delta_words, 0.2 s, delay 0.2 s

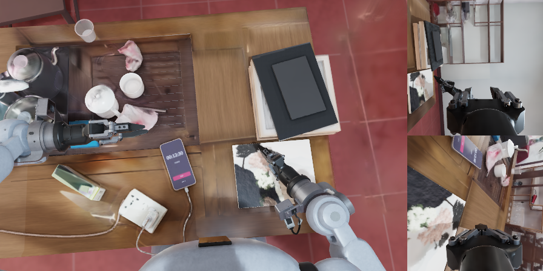R 166 1021 192, -44 58 68, -31 -81 49, 0. L -143 779 187, 100 -1 8, -1 -100 0, 43. Camera 1139, 0 98 22, 100 0 0

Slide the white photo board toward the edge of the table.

R left 2 down 24 away 15 tipnear 4 tipright 3 L right 0 tipaway 0 open 1
